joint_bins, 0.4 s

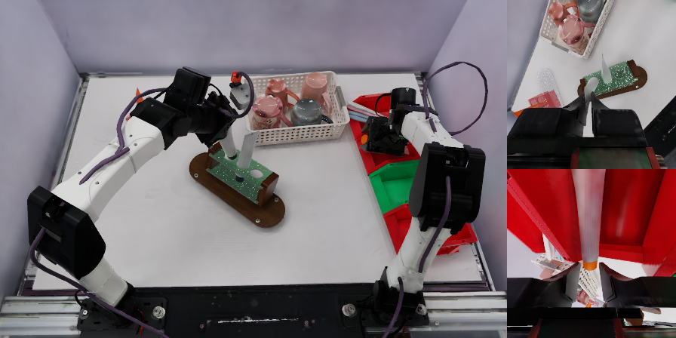R joints -8 110 79 -35 -1 91, 451 -325 67, 40 -2 -91, -90 14 -40, 38. L joints -30 94 88 -40 12 26, 367 68 220, 48 -53 -70, -83 -54 -17, 9. Camera -173 2 946, 52 -1 -86, -1 -100 0

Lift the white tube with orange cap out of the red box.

128 128 128 128 129 128 103 127 131 126 124 126 129 0
